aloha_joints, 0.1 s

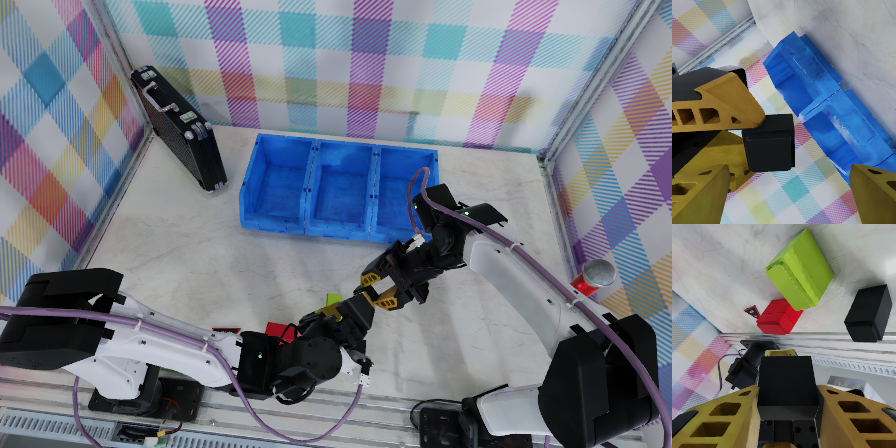R joints 25 81 62 -62 -44 59, 189 -91 171, -19 68 -71, -56 -67 -49, 31. L joints -85 89 39 23 -55 100, 166 -55 162, 85 -45 -27, 5 59 -81, 72. Camera -128 -44 833, 57 4 -82, 10 -99 2
[-1.490, 1.558, 0.680, 0.402, -0.952, 1.748, 0.77, 0.431, 1.410, 1.078, -1.080, -0.766, 1.022, 0.33]

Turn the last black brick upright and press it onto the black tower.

[-1.461, 1.596, 0.717, 0.449, -0.876, 1.773, 0.77, 0.431, 1.410, 1.078, -1.080, -0.766, 1.022, 0.25]
